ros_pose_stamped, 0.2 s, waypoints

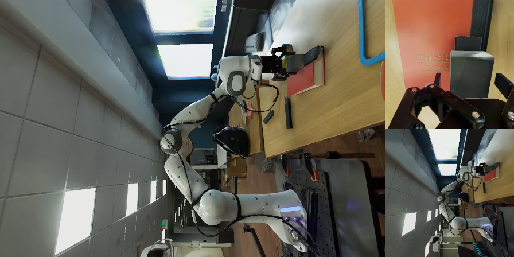R 627 -32 84, 1 0 -100, 99 -13 1, 88. Camera 193 -828 516, 18 98 4, 0 4 -100
pose: {position: {x: 0.6268, y: -0.0323, z: 0.0843}, orientation: {x: 0.752, y: 0.659, z: 0.004, w: 0.006}}
gripper: {position: 0.0881}

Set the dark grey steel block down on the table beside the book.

pose: {position: {x: 0.6265, y: -0.0309, z: 0.0864}, orientation: {x: 0.752, y: 0.659, z: 0.005, w: 0.004}}
gripper: {position: 0.0882}
